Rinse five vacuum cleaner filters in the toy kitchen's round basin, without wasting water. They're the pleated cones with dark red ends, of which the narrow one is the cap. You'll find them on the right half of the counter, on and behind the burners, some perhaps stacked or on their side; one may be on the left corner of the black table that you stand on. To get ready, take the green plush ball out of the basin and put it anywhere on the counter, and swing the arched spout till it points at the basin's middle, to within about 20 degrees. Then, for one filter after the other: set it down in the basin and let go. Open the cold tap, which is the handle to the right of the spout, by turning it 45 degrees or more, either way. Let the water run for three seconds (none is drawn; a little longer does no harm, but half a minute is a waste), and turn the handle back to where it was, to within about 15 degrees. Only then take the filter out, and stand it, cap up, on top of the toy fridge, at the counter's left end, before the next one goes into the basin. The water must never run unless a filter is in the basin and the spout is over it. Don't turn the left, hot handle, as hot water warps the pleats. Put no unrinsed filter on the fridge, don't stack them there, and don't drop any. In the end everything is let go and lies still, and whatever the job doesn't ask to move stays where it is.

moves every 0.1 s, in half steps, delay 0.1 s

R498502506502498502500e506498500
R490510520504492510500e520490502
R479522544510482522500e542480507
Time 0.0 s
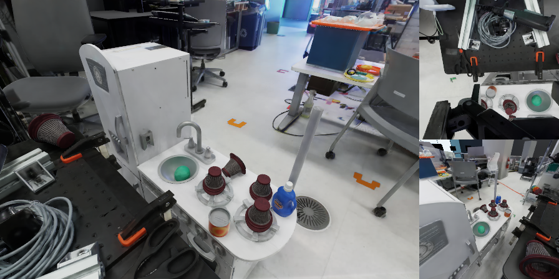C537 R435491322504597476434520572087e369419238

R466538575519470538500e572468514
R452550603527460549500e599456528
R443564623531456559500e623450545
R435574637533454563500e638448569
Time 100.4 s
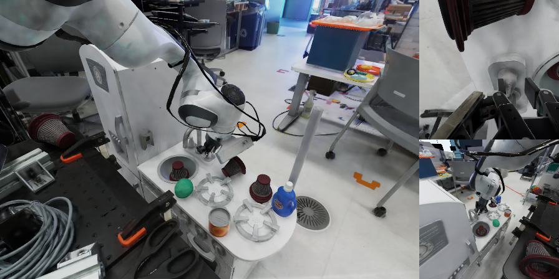C537 R504639411485590541420513441030e437506337

R512498510
R510498510
R508498508
R504500506
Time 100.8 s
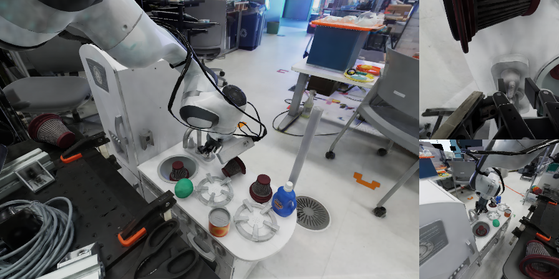C537 R505639412485589542420514442030e438507336

hold
R498504500
R498504500
R498504498
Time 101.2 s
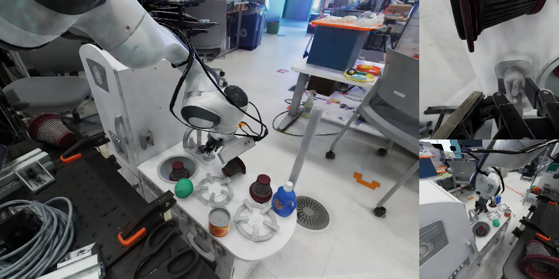C537 R505639413484589543420514442030e439507335

hold
hold
hold
hold
R500498500498500500470
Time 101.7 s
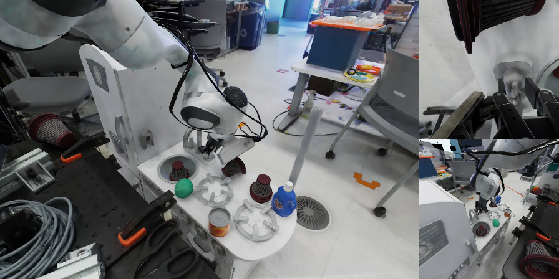C537 R505640413484589543420514442030e439508335

R500498500498500500470
R500498500498500500474
R500500498500500500483
R500500498500500500492
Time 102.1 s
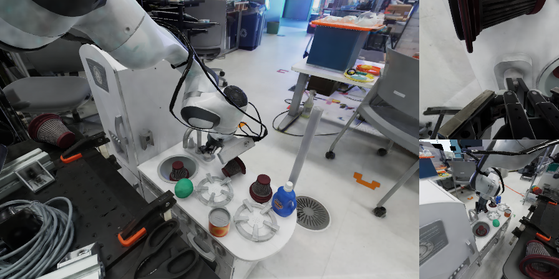C537 R505639413484589543420514442009e439508335

R500500498500500500492
R500500498500500500491
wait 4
R498500498498506504491
R496500496496514506491
R494500496494526514491
R492500494492536518492
R490500494492544522492
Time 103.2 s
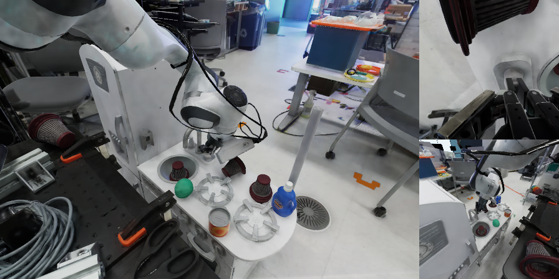C537 R505639413485589542416510447009e439507335

R488500492493548524492
R488500492493550524492
R486500494493552524491e506480502
R486500494493552526491e506480502
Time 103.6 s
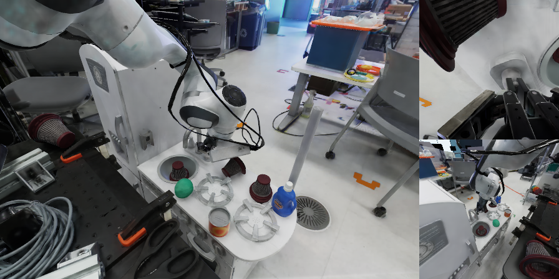C537 R504640412484589542406499466009e439507336

R486498494493554526491
R486498496493554526491
R486498496493554524491
R486498498493552524491
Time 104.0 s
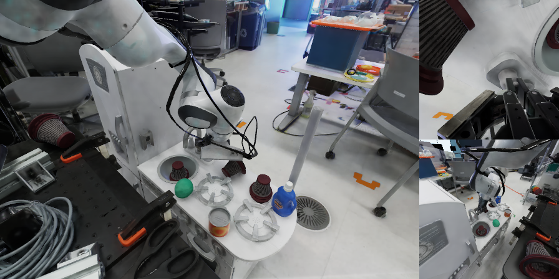C537 R503640412484589542401486491009e438506336

R486498498493552524491
R484498500493554524491
R484498500493554524491
R484498502492552522491
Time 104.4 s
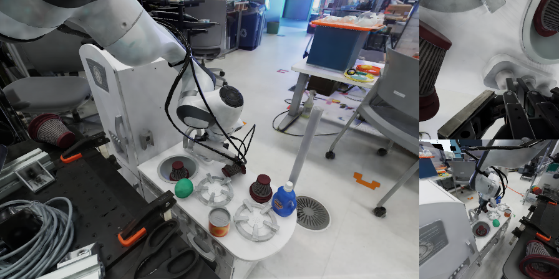C537 R501640412483589542404475515009e438505336

R486498502492552522491
R486498502492544518491e506482500
R488498502494538516491e508482500
R490498502496526510491
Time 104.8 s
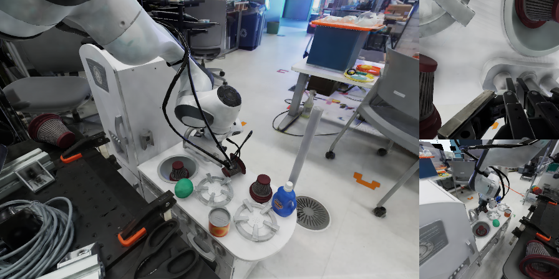C537 R500640412484589542413467537009e438504337

R492498502500516506491
R494498500500510504491
R494498500502506504491
R494498500502506504491
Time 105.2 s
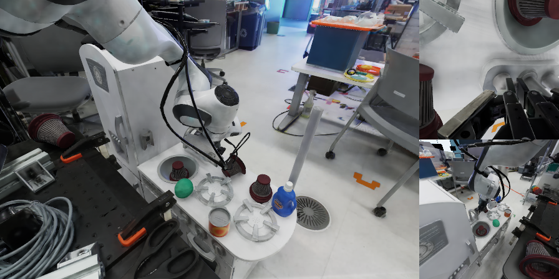C537 R500640412484590542417466543009e438503337

R494498500502506504491
R494498500
R494498500
R494498500
R494498500
R494498500
R494498500
R494498500
R494498500
R494498500
R494498500
R494498500
R494498500
R494498500
R494498500
R494498500
R494498500
R494498500
R494498500
R494498500
R494498500
R494498500
R494498500
R494498500
R494498500
R494498500
R494498500
R494498500
R494498500
R494498500
R496498500502496498491
R498498498504488494491
R500498498506474488491
R504498496510462482491
R506498496510452478491
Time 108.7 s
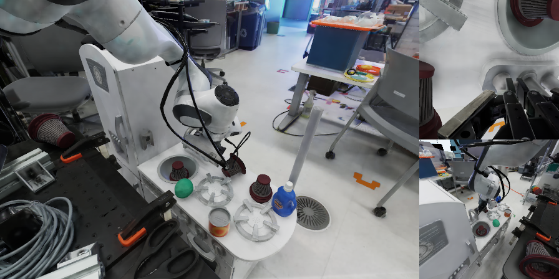C537 R500640412485590542414467539009e438503337

R508498496511448476491
R508498496511446476491
R510498498511444476491
R510498498511444476491
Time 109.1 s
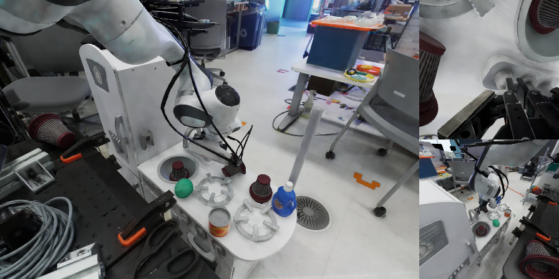C537 R501640412485590542404477516009e439503336

R510500498511442476491
R510500500511442476491e528500483
R510500500511442476491e528500483
R510500502513442476491
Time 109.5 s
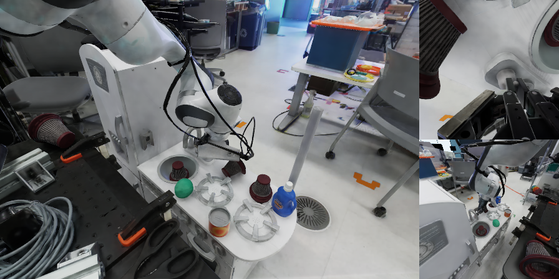C537 R502640412485590541401488490009e440504336

R510500502513444476491
R510500504513444474491
R510500504511442474491
R510500504511442476491
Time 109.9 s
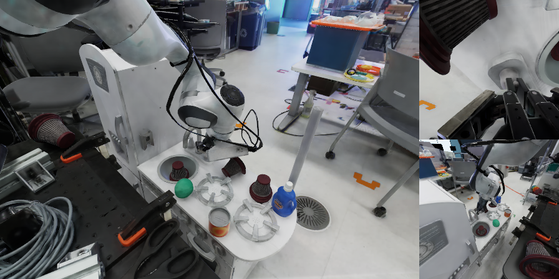C537 R504639412485590542406501465009e442504334

R510500506511444476491
R508500506512452480491
R506500504510460484491
R504500504508472490491
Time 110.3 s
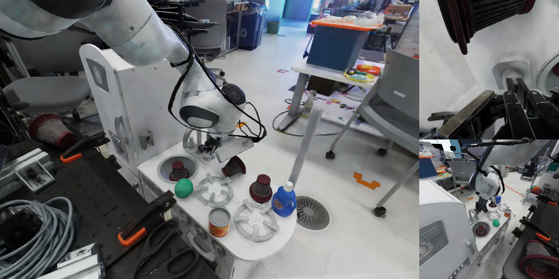C537 R505639413485590541418512444009e442505334

R502500502506480494491
R502500502506486498491
R502500502506490498491
R500500502504492500491
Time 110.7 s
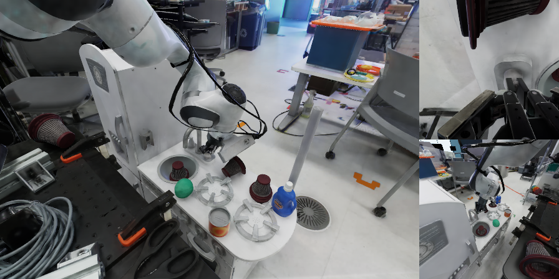C537 R505639413486590541422515439009e443506333

R500500502504492500491
R500500500504494500522
R500500500504496500522
R500500500502498500521
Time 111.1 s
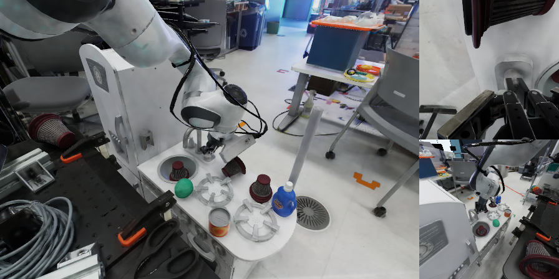C537 R506639413485590542425517436014e444506333

R498500502500500502512
R496498506
R496498506
R496498506
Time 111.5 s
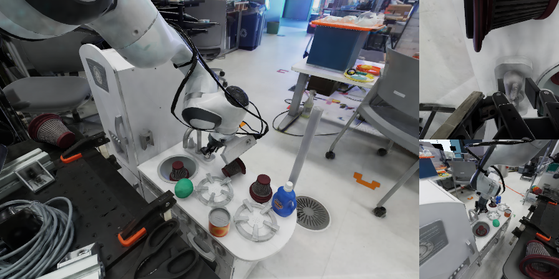C537 R506640412484589542425517436031e444506332

R496500502
hold
R496502500
hold
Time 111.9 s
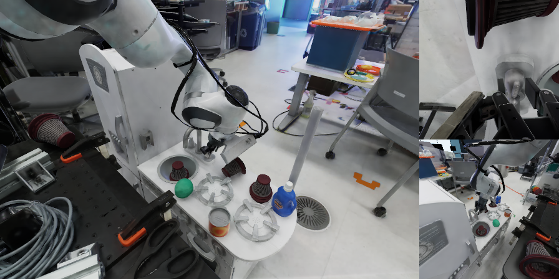C537 R506639413484589543425517436031e444506332

hold
R502480488498508502500
R505460476496514502500
R491450452494522504500
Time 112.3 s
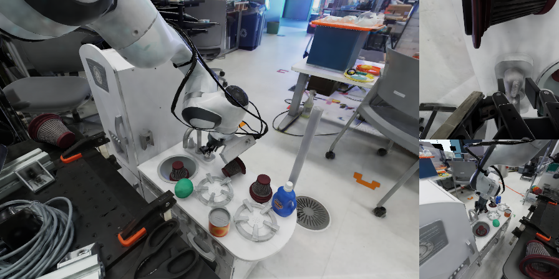C537 R505639413484589543424516437031e444505332

R474442431494530506500
R462442425494530506500
R434454423492530506540
R412466426492530506540
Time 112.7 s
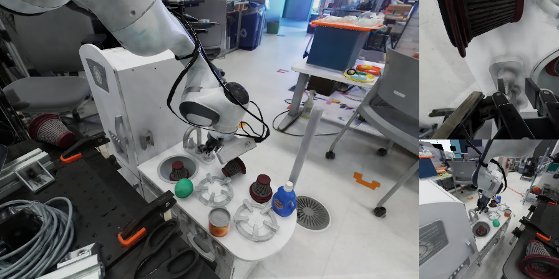C537 R505635407485589543416511447032e444496334

R402476428492528504540
R395486438490528504535
R391490448490528504526
R395492458492526502518
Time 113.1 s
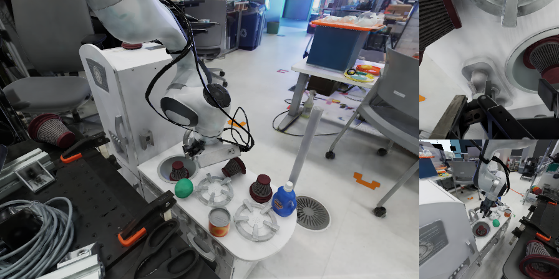C537 R493635401487590542408505461065e441487337

R409500470492526502509
R427504476492522500500
R444506481492520500500
R458506483492518500500
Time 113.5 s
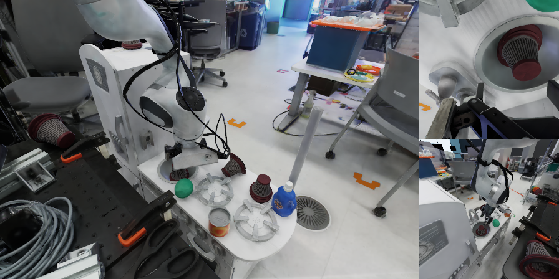C537 R480638400489590542404501472078e437484339

R468506483492516500500
R482504482494512498500
R488508482494510496500
R494510484494510496500
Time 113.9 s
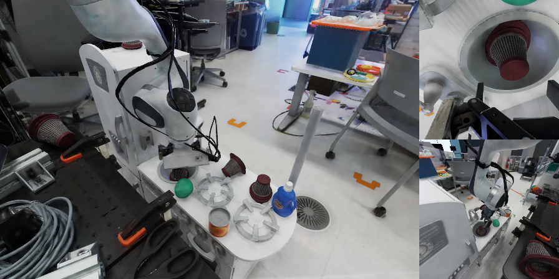C537 R475639400489591541403498477078e435485339

R494514486494510496500
R496516490494512496500
R496518494494510494500
R498518496494510494500
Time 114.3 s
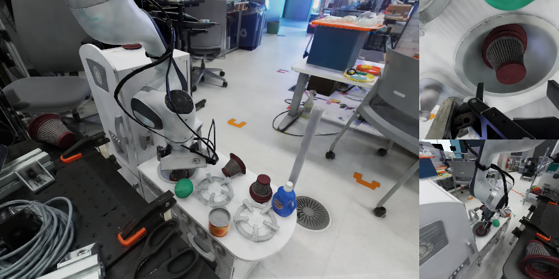C537 R474641400489591540402497480078e435486340

R500512496496508494500
R502508494496506494500
R504504492496506494500
R506502490496504494500
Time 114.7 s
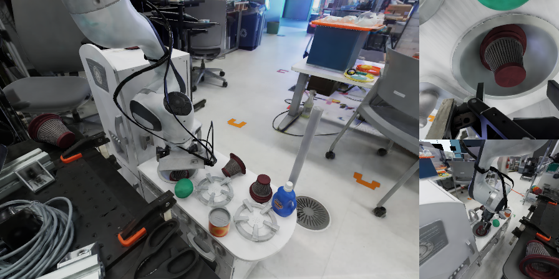C537 R473642401489591540402496482078e435487340

R506502490496504492500
R506502490496504492500
R502500492498504494500
R498500494
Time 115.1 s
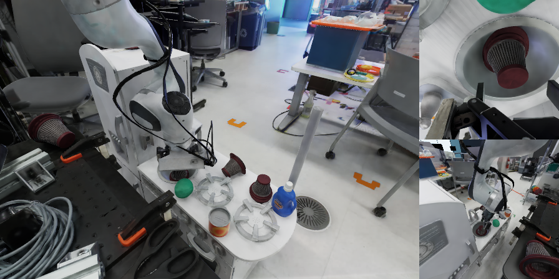C537 R474643400491592539401498484078e434488340

R498500496
R500498496
hold
hold
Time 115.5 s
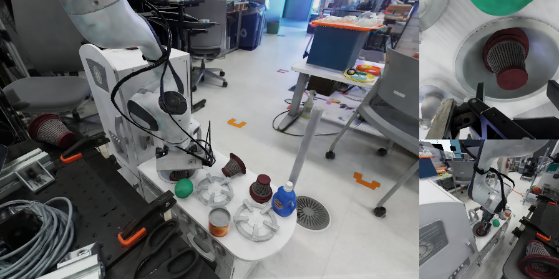C537 R474643400493592539401499485078e434488340

hold
hold
hold
hold
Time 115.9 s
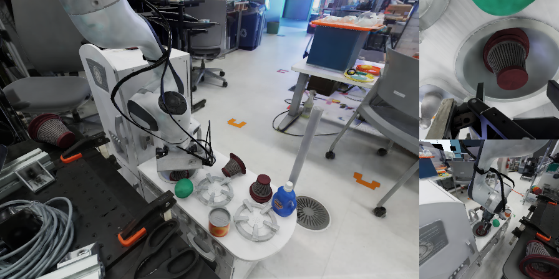C537 R474643400493592539401499484078e434488340

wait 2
R496520506500500496500
R492542516502500492500
R491562528502500492496
R495576538502500492500
R501568534500498494483
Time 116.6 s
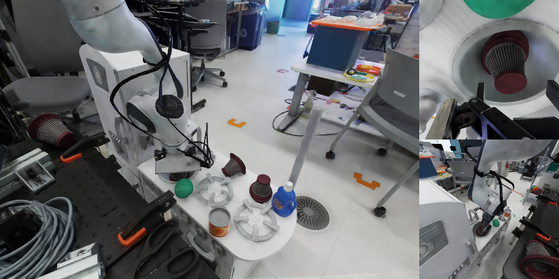C537 R472646400494592540401501484076e433491340

R505554528500500494487
R506532520500502496490
R508514516
R506504516498502498460
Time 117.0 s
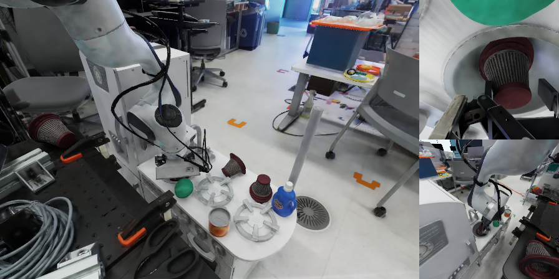C537 R472653402495592540401502483061e432498340

R506498514498502498460
R504496512498502498460
R500496510498502498460
R498492510498502500460
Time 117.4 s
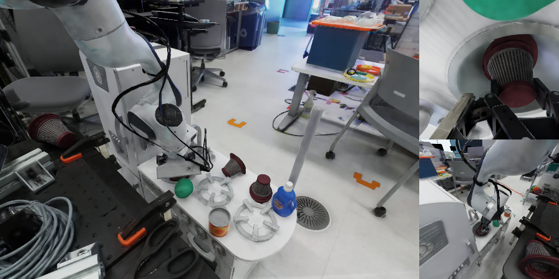C537 R473652403496591540401503483047e432499340

R498490510498502500460
R498482510498502500460
R498476510
R500454502
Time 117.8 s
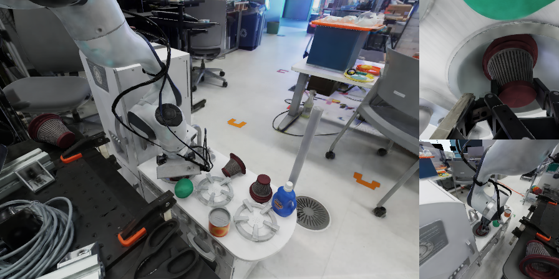C537 R473652403496591540401503483047e432498340

R500432492496502500490
R501396472492502500490
R501366456492502500490
R501346438490502500490
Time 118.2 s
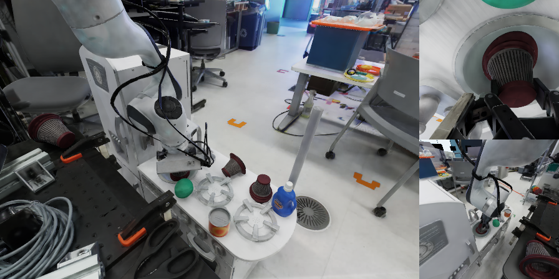C537 R474645402497592539401504484047e433491341

R496336426490502500490
R491372438492500502490
R483368452492500502490e468362479
R479360466490500502490e453364475
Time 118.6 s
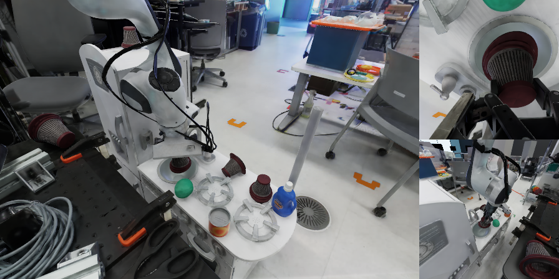C537 R476627395499593536401504486047e432472339

R476344485490500502490
R470328501490502502490
R464320509490504502490
R462318511490506504490
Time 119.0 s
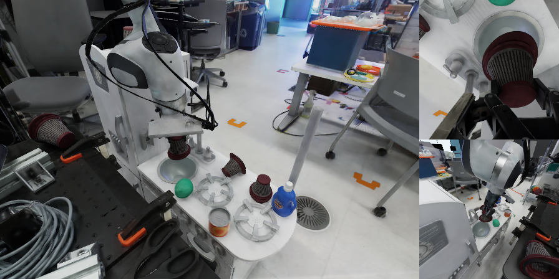C537 R476608394500595532401506485047e427455335

R460322507490506506490
R460326505490508506490
R460328503490508508490
R460330503490508508490
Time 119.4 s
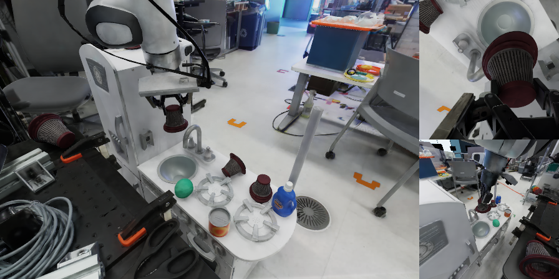C537 R474583397502596529401507486047e415439329

R460330505490508508490
R462332505490508506490
R456334511492508506490
R450338517492508506490
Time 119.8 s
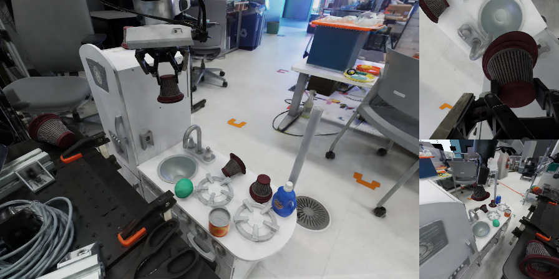C537 R471560400503597525401506487047e406426319

R431356536496510506490
R417370552498510506490
R411406562500510506490
R415436566500510506490e464494489
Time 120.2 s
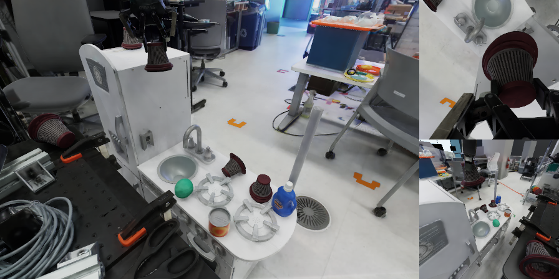C537 R464542405502597524401505488047e402419309

R423458566500510504490e464504507
R451472549498508502490
R453482555500508502490
R451488561500508502490
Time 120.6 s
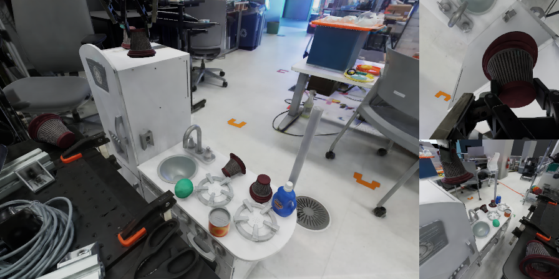C537 R450535414500596527401503490047e398418307

R442490571502510502490
R449492563502508502490
R444494569504508502490
R442494575504508500490
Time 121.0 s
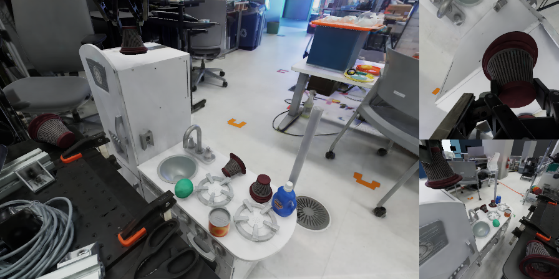C537 R443534421499596529400502491047e395419309

R436492583506510500490
R450492573506510500490
R448494575506510500490
R446494579508510498490
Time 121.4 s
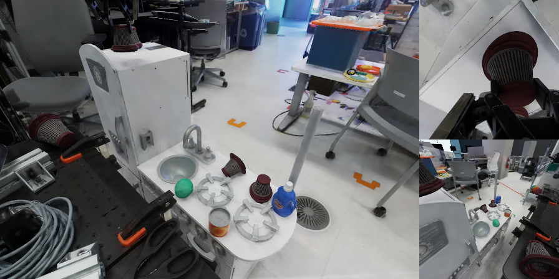C537 R434535428498595531400500492047e392421312

R438494587510510498490
R448494575508508498490
R444496575508508500490
R442498579508510500490
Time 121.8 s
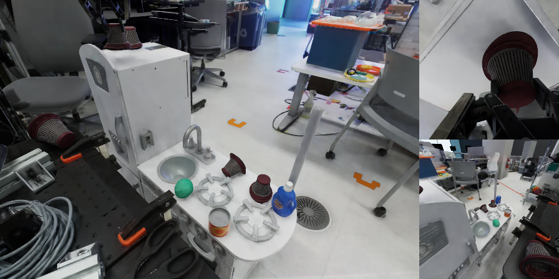C537 R426535436498594534400500493047e389424316

R440496581508510500490
R450496571508508498490
R453504563506508498490
R459508555506508498490
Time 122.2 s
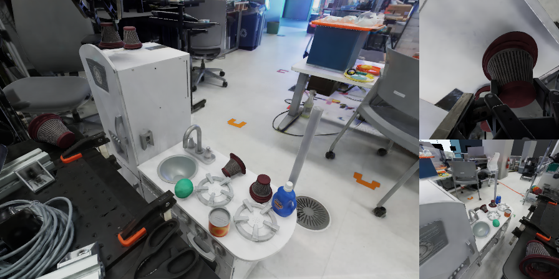C537 R418536443497593536400499494047e386427319

R463510551506508500490
R467510547506508500490
R475504539504506498490e474526521
R479502534504506498490e476524517
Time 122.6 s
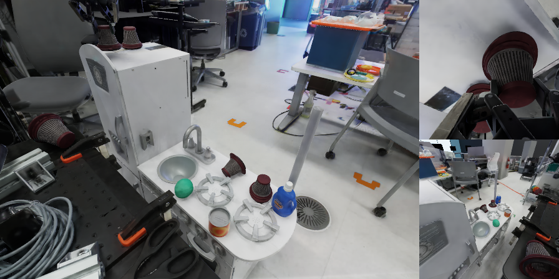C537 R414539447498593537400499495047e384430321

R481502532504506498490
R483502530504506498490
R483504528502506498490
R483504528502506498490
